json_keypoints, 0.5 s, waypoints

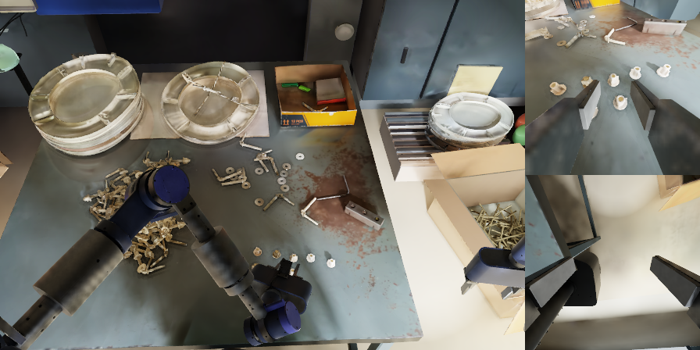R 420 -464 117, 1 1 -100, 1 -100 -1, 90. L 456 20 56, 79 -19 -58, -24 -97 -2, 36. Camera -71 23 1086, 63 9 -77, 13 -99 0
{"right": {"points": [419.2, -465.1, 237.4, 419.5, -409.3, 117.8, 420.1, -519.0, 117.0]}, "left": {"points": [360.8, 42.0, 126.0, 449.3, -7.3, 56.0, 462.7, 46.6, 56.9]}}

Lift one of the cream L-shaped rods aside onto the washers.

{"right": {"points": [419.0, -464.9, 237.4, 419.4, -409.2, 117.8, 419.9, -518.9, 117.0]}, "left": {"points": [560.1, 138.8, 146.5, 628.3, 75.8, 65.7, 661.1, 117.7, 79.4]}}
